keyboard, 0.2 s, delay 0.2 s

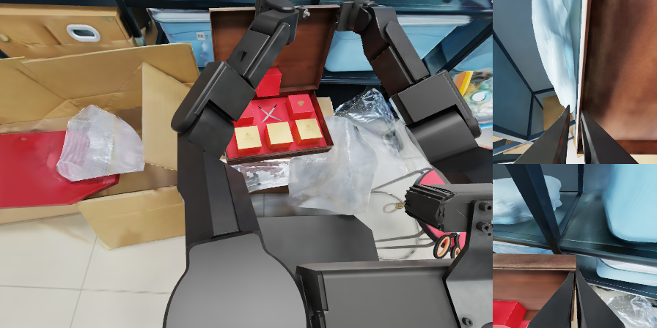R 294 428 678, -20 45 87, 98 8 19, 3. L 45 394 644, -30 32 90, 1 94 -33, 15. Camera 1091, 2 93 38, 100 -2 0

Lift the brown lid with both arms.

R> f1 x3 L> d1 r1 z3
